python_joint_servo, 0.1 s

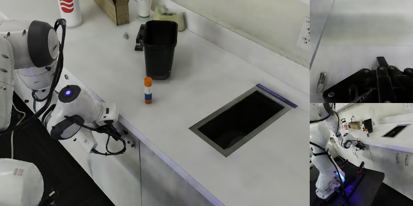R joints 33 55 -4 -118 54 201 -8, 575 149 -149, 45 -12 -89, 28 96 2, 0. Camera -142 -492 849, 63 41 -66, 55 -84 0
arm.servo_j([0.577, 0.960, -0.069, -2.051, 0.936, 3.506, -0.141])
arm.gripper.move(0.000)

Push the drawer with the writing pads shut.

arm.servo_j([0.619, 1.013, -0.125, -1.986, 0.946, 3.493, -0.134])
